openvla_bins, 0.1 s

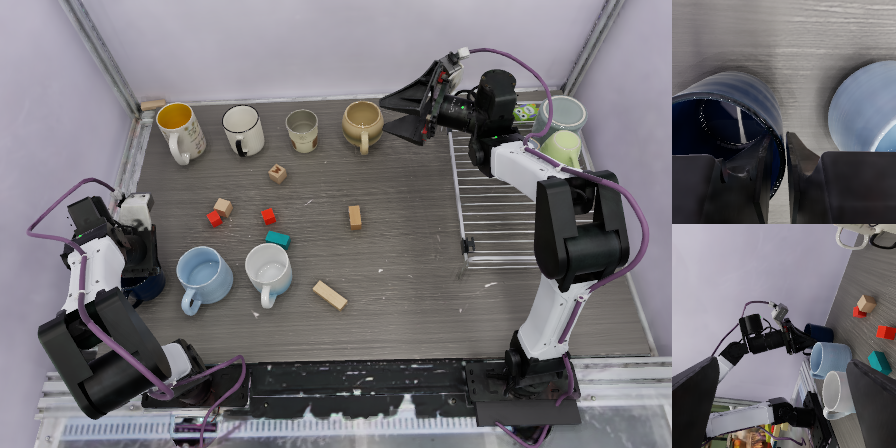R 97 -205 873, -92 -32 24, 16 26 95, 89. L -374 87 969, 4 3 100, 100 -6 -4, 11. Camera 942, -5 -50 -87

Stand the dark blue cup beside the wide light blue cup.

128 128 128 128 128 128 255 128 128 128 128 128 128 120
